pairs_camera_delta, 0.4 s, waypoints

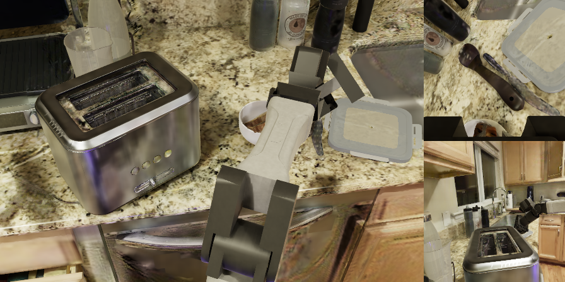R 160 -51 939, 29 -7 96, 52 85 -9, 22. Camera 711, 0 -70 -71

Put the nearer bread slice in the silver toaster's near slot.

position x=-2 y=-9 z=-11 rotation rx=+2.2 ry=-0.8 rz=+0.4 grip=-1
